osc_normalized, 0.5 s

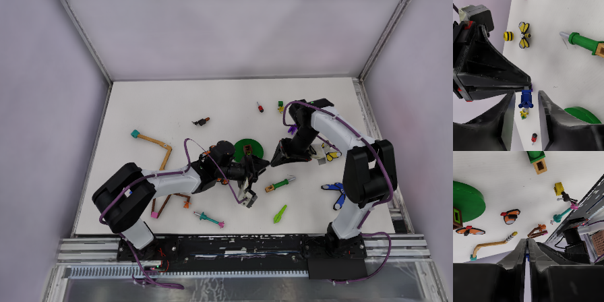R 257 -127 125, -27 33 -90, -96 -8 26, 4. L 237 -87 138, 0 -93 -36, -27 35 -90, 25. Camera -150 17 968, 48 2 -88, -1 -100 -3

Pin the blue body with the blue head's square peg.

[0.000, 0.000, 0.000, 0.000, 0.000, 0.000, 1.00, 0.001, -0.001, 0.004, 0.002, 0.001, 0.004, 0.41]
